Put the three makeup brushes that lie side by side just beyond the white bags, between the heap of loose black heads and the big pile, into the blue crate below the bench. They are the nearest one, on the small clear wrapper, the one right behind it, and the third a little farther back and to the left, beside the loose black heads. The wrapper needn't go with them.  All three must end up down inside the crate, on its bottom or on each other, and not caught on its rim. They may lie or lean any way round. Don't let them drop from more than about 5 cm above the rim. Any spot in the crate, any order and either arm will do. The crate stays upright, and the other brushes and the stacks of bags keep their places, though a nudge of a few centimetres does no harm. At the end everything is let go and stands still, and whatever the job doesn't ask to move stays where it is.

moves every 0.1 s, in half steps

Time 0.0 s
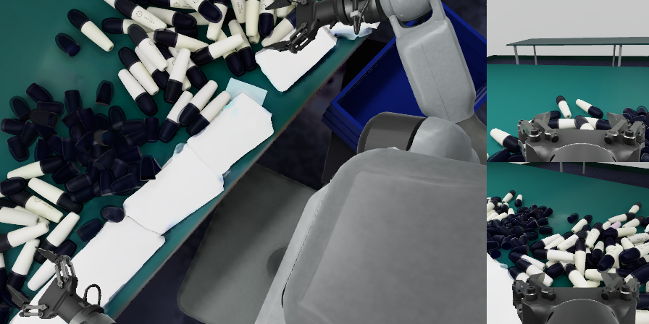C580 R510751361418557503505502600090e610730279 L388748236420527553555500583090e522744153

R502500503e505496504
R504498511504498495500e516486519
R511500522510494489500e532470537
R510496529514490485500e544454558
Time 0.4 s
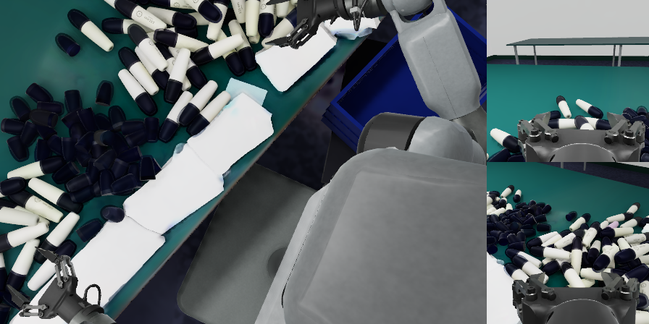C580 R511751364420560504502497600090e613726284 L388748236420527553555500583090e522744153

R512496535515486479500e551436577
R505496539518482475500e552420595
R496496540520478474500e548402607
R485500533518472473500e538388617
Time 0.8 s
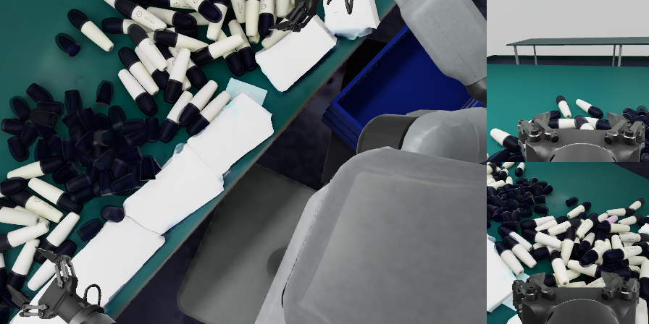C580 R511749372430571503489485598090e622710302 L388748236420527553555500583090e522744153

R473506525517470471500e521378625
R459514513517468471500e500374628
R447526497516464472500e477374628
R438538479511462472500e452378627
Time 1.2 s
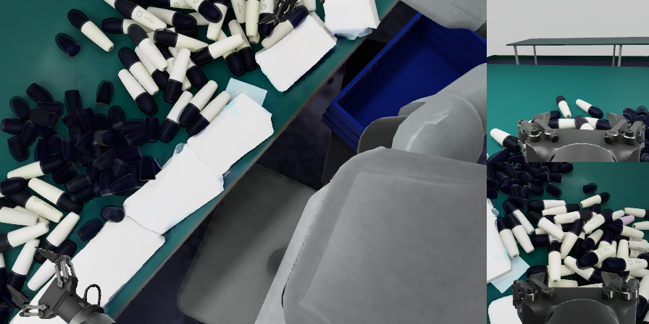C580 R502752375443582498465478591090e621686327 L388748236420527553555500583090e522744153

R433552463508462474500e429390622
R432564445506460475500e409404613
R437576430503462477500e395422601
R442580418499464479500e387440587
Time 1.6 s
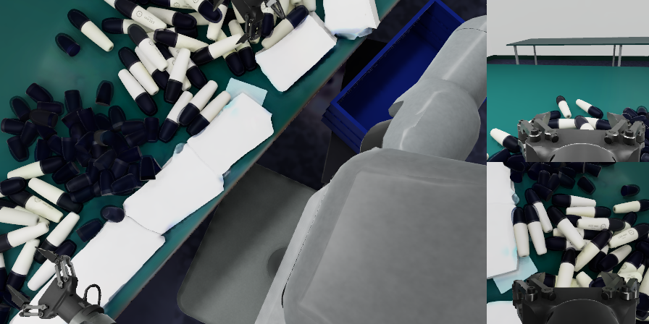C580 R488763365457590488440482578090e604668348 L388748236420527553555500583090e522744153

R451584411498468480500e384458572
R459580408495470484500e390474557
R471572410494474487500e402488543
R481564423496480489500e418496531
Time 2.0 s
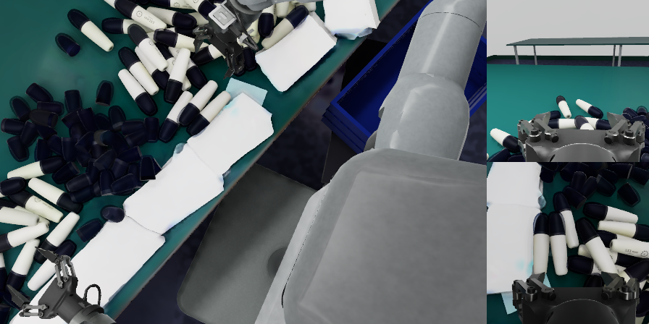C580 R480778348469593479426490566090e585663359 L388748236420527553555500583090e522744153

R489546439495486491500e438498521
R489524467498492497500e461500512
R497512488e484500505
R500506496
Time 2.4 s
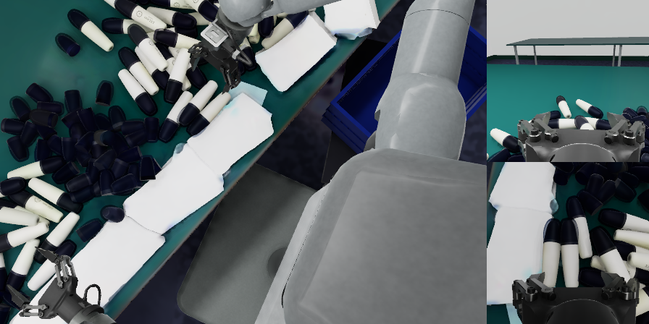C580 R479783342473593476422493563090e577663361 L388748236420527553555500583090e522744153

hold
hold
hold
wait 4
R498510497500498500460
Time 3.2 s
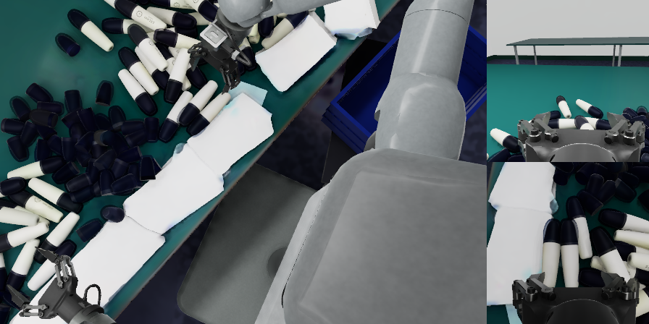C580 R478783341473593476422493562085e577663361 L388748236420527553555500583090e522744153

R496520493500496500460
R497524490499496498463
R495524491499498498482
R495524491500498500493
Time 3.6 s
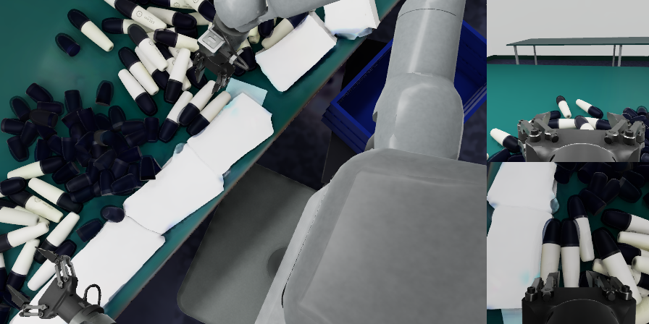C580 R477788340473593475421493561044e572663362 L388748236420527553555500583090e522744153

R497526490
R497530490
R495530491
R495528491
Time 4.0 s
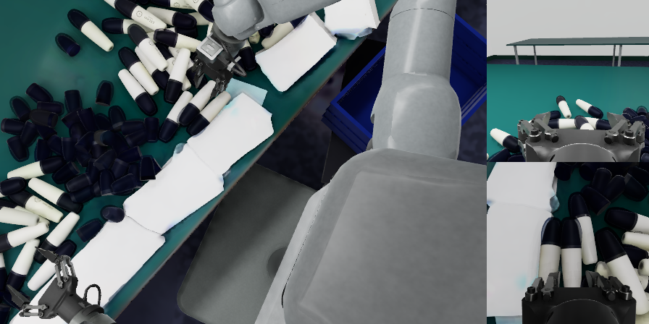C580 R476793338473593475421493561043e568664363 L388748236420527553555500583090e522744153

R496522493
R497518495
R497514495
R498512497
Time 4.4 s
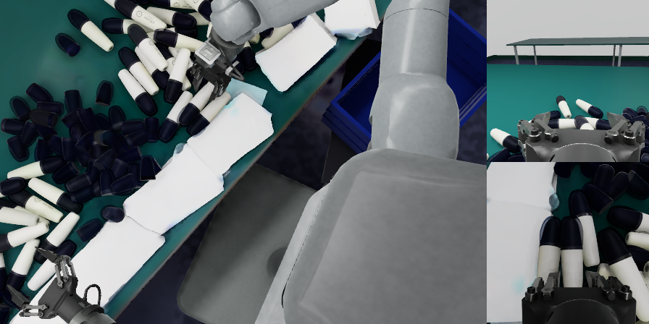C580 R475796338473593475421493561043e565665363 L388748236420527553555500583090e522744153

R498510497
R498510497
R498510497
R498508497
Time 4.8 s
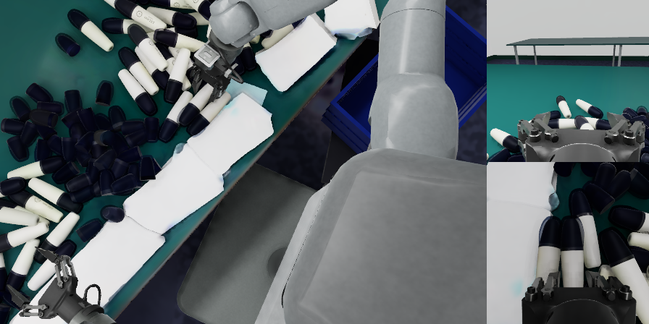C580 R474798337473593475421493561043e563666363 L388748236420527553555500583090e522744153

R499504498
hold
hold
hold
R500500500500498500460
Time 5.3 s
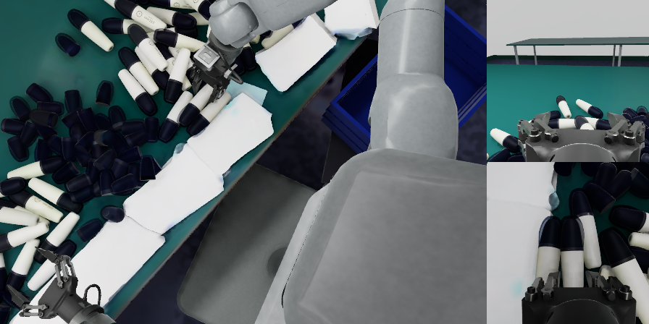C580 R474799337473593475421493560037e563666363 L388748236420527553555500583090e522744153

R500500500500498500460
R501500502500498500469
R500500500500500500470
R500500500500500500470
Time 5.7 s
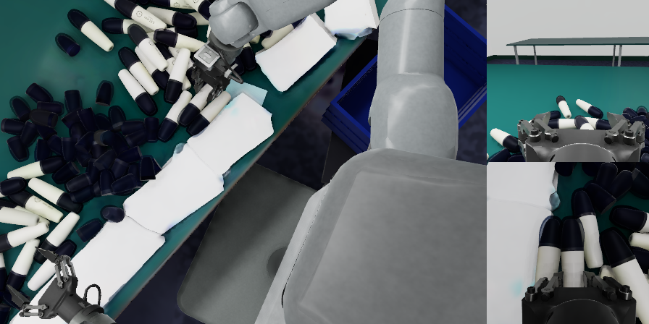C580 R474799337474593475420494560031e564666363 L388748236420527553555500583090e522744153

R515456505
R530412510
R541424517496502505490
R552458520492504507490
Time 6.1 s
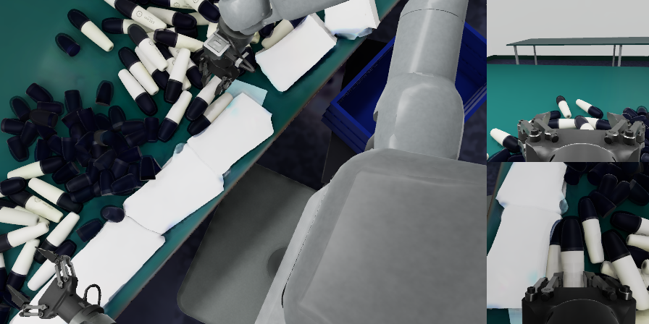C580 R482787338474593473419495559031e576663361 L388748236420527553555500583090e522744153

R571480521492506502490
R546486514
R546494510496502500490
R558496507492500502490
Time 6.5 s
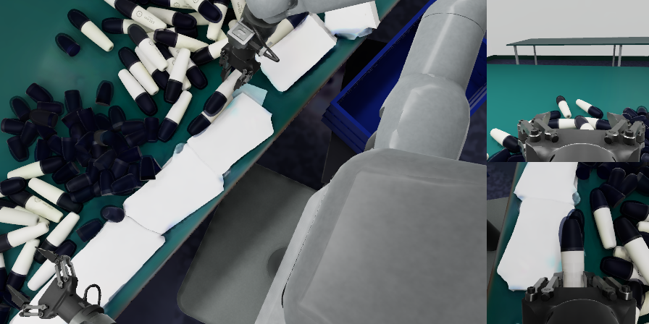C580 R493785340473591469420497560031e589663357 L388748236420527553555500583090e522744153

R572500515491504501490
R553502515495504499490
R552504513
R563502511497502499490
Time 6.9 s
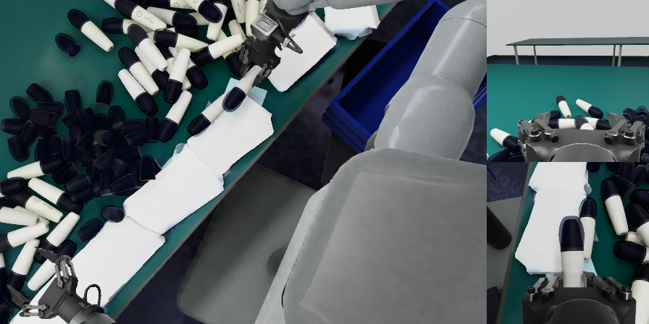C580 R504786342473590466420499560031e598663352 L388748236420527553555500583090e522744153

R577502512495504499490
R551502511
R552502513
R563500511499502498490
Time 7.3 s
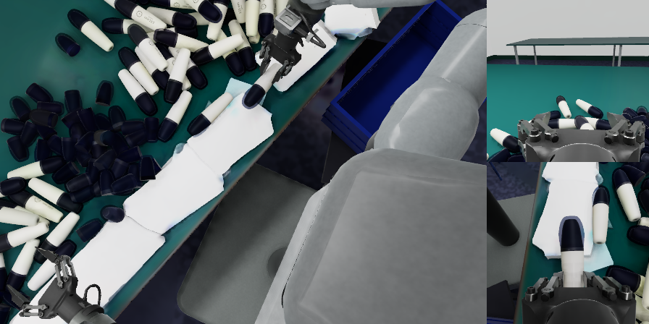C580 R516786344473589464421501561031e607663347 L388748236420527553555500583090e522744153

R577502512
R550502510
R551502511500504496490
R563502511501502495490
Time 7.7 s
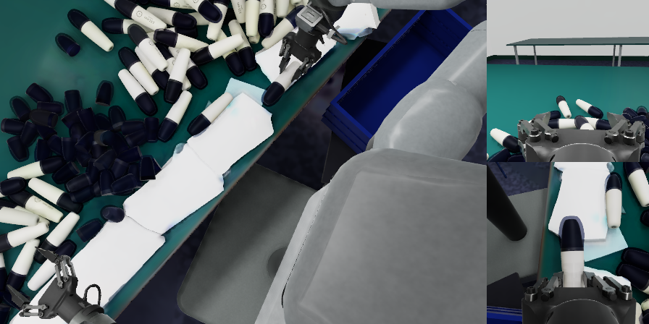C580 R528786345475590464421502562031e614662341 L388748236420527553555500583090e522744153

R577502515
R552500509
R554502512502502496490
R563502511504500495490
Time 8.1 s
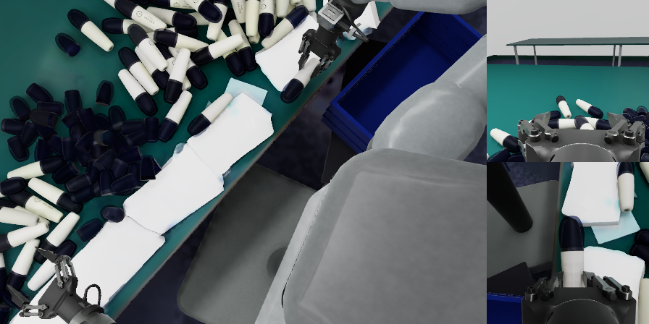C580 R539787348477591466421503562031e619660336 L388748236420527553555500583090e522744153

R577502512503504493490
R554500507
R553502510504502495490
R563504511505500497490
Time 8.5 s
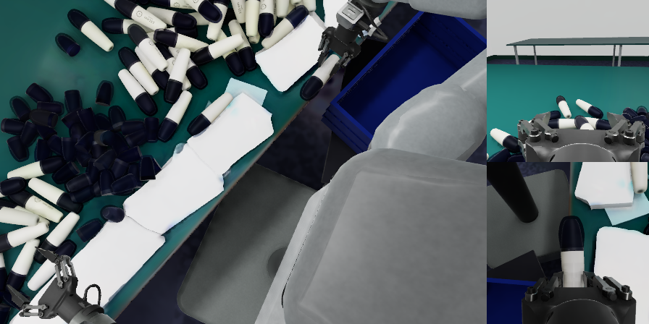C580 R551787350479593468422504562031e624658330 L388748236420527553555500583090e522744153

R575506509504502495490
R555506509504504495490
R551512507502502496490
R561520508504502495490
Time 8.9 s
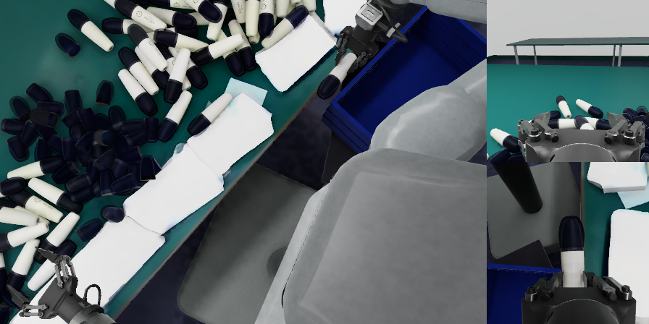C580 R562789351482594471423504563031e627656326 L388748236420527553555500583090e522744153

R576526510505504492490
R551516504
R548522506502502496490
R555532509504500495490
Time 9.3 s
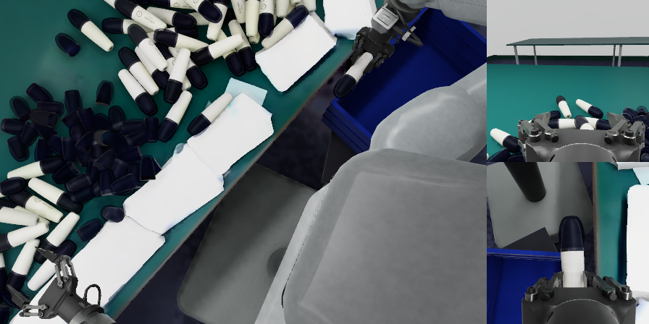C580 R573794353484595474423505564031e628655324 L388748236420527553555500583090e522744153

R568538508505502492490
R543526505
R539530502502502496490
R545542508505502497490
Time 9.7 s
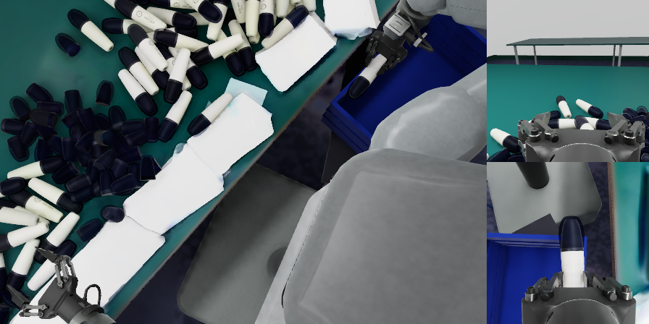C580 R583801355488597477424506565031e628656324 L388748236420527553555500583090e522744153

R554548507504502495490
R533532504
R528534504502500496490
R535548507505500497490
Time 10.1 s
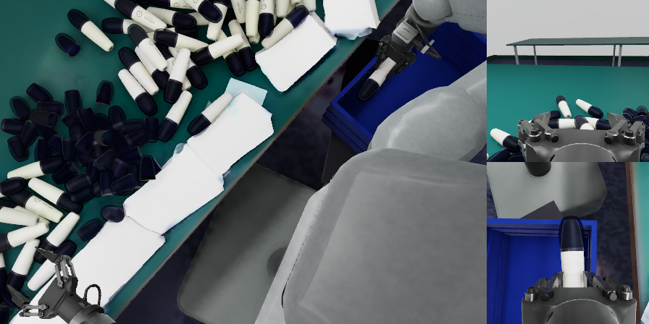C580 R592809356490597480425506566031e627658326 L388748236420527553555500583090e522744153

R546556507504502495490
R531536505
R525538506502500496490
R530552508
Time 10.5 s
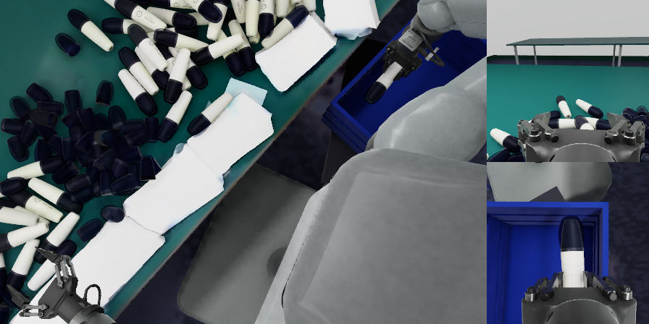C580 R599819357493598482426506567031e625663328 L388748236420527553555500583090e522744153

R538558505502500496490
R525540506
R515534505
R513534506
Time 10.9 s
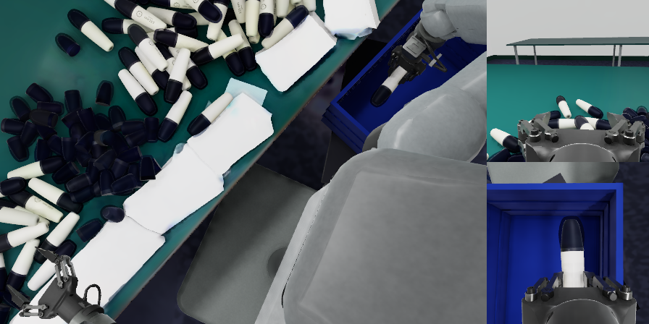C580 R605827358494598483426507567031e624669330 L388748236420527553555500583090e522744153

R515530505
R509524507
R506520506
R504516502
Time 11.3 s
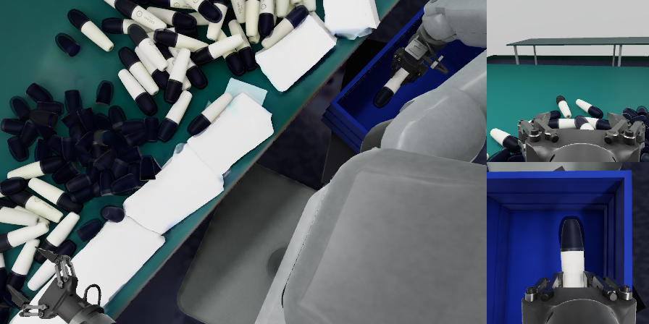C580 R608832358494598483426507567031e623673330 L388748236420527553555500583090e522744153

R503514501
R504512500
R504510500
R503510501
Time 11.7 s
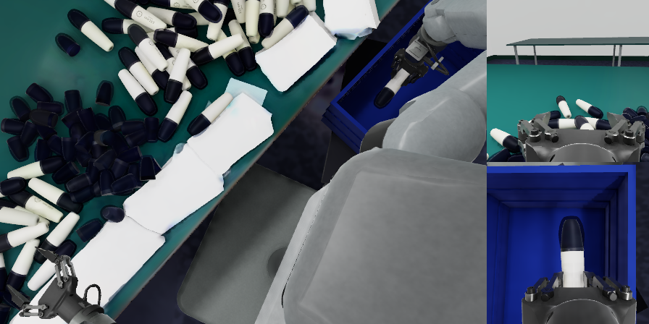C580 R609834359494598483426507567031e623675330 L388748236420527553555500583090e522744153

R503510501
R503508501
R502506499
hold
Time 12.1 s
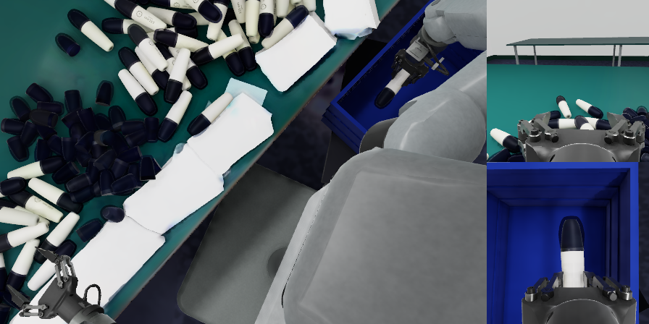C580 R610835359494598483426507567031e623677330 L388748236420527553555500583090e522744153

hold
hold
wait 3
R500498500500500500516
R500496500500500500516
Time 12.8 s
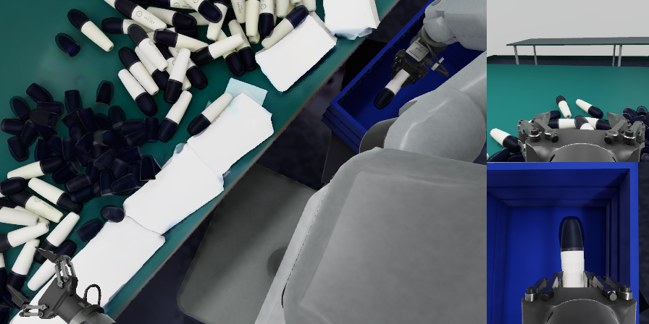C580 R609835359494598483426507567037e623677329 L388748236420527553555500583090e522744153

R500492500500500500513
R499490498
R475454494
R452420489
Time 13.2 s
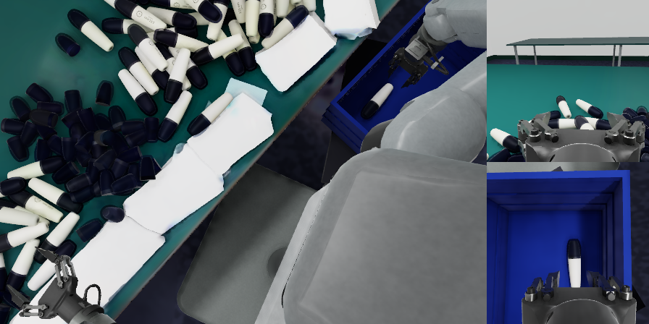C580 R606829358493598484427506568045e624671329 L388748236420527553555500583090e522744153

R439408483498498504500
R439408481494498506500
R440412482494500506500
R436416483494500506500
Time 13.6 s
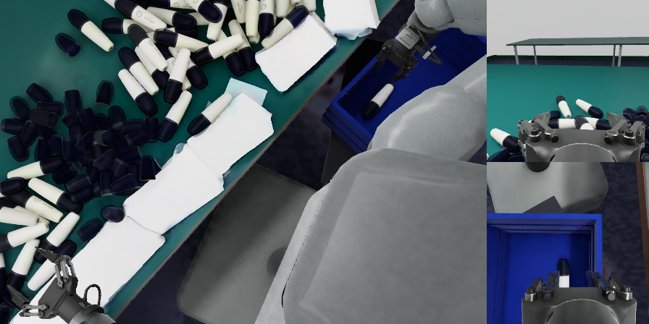C580 R592811355489597480426505567045e625658328 L388748236420527553555500583090e522744153

R428420481492500507500
R421424482493502509500
R417432482493502509500
R413436480493500509500
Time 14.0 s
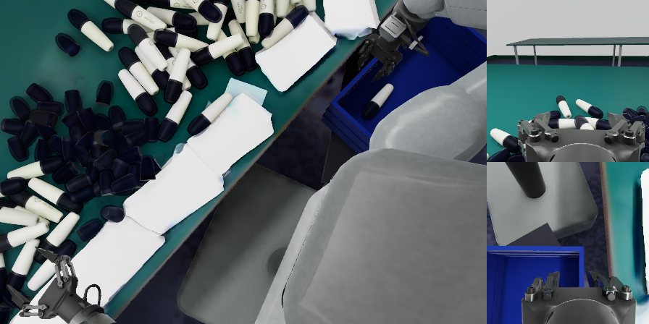C580 R575796351483595475426505567045e627653325 L388748236420527553555500583090e522744153

R419452481495500508500
R430466484497500507500
R436470483496500505500
R458482488
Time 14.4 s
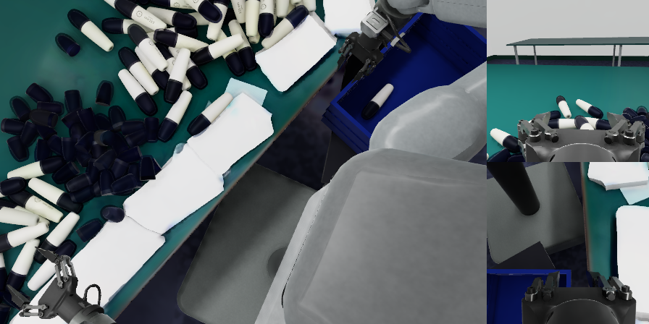C580 R562789348479594472427504568045e627652325 L388748236420527553555500583090e522744153

R453488488496498505500
R438488486496500505500
R422484484497500507500
R451488488
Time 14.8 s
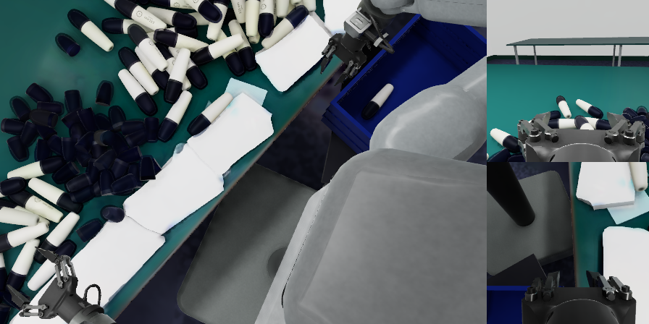C580 R551787345476592470427503568045e625654328 L388748236420527553555500583090e522744153

R452494489498498504500
R437496484495500503500
R421496477494498506500
R450498486
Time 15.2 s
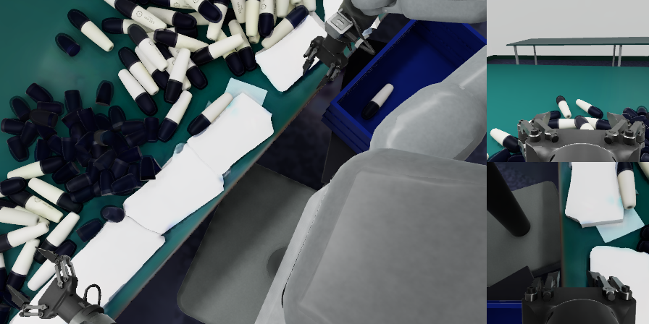C580 R541786343474591468427503569045e622656332 L388748236420527553555500583090e522744153

R452498487498498504500
R439496483
R424494478496500505500
R449496484
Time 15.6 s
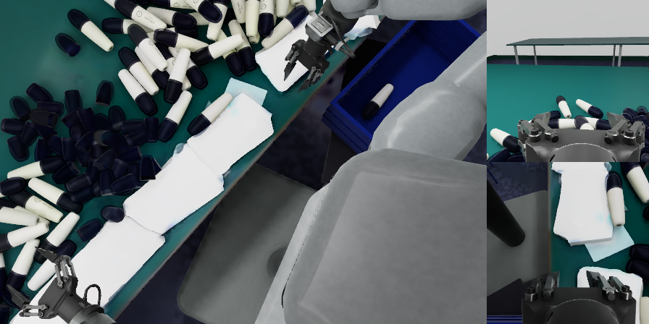C580 R529786340471590467427502569045e617659338 L388748236420527553555500583090e522744153

R453498488499498503500
R440498485
R424494478500498504500
R450496483
